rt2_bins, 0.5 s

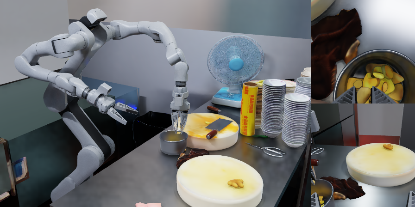R 335 -255 238, 93 1 -38, 0 -100 -3, 119. L 537 -83 121, 4 -20 -98, -98 -17 -1, 19. Camera 992 -1659 875, -33 88 -34, 94 35 0

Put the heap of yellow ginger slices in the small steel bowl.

0 128 128 128 128 128 128 2 121 114 83 128 128 128 255
